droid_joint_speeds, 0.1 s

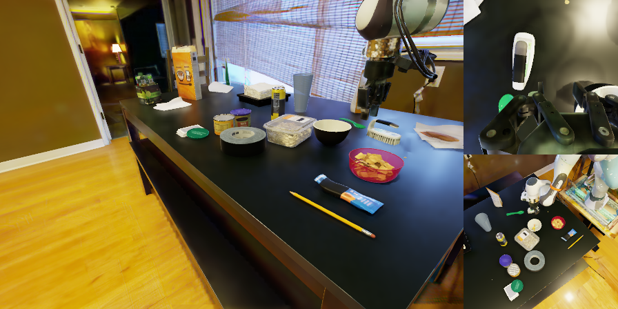R joints -17 22 -12 -133 9 154 -30, 449 -254 93, -2 0 -100, 10 100 0, 49. Camera 170 510 324, 72 -54 -45, -62 -78 -6

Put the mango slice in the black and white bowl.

[-0.28, -0.03, 0.00, -0.05, 0.05, 0.04, -0.36, 0.35]
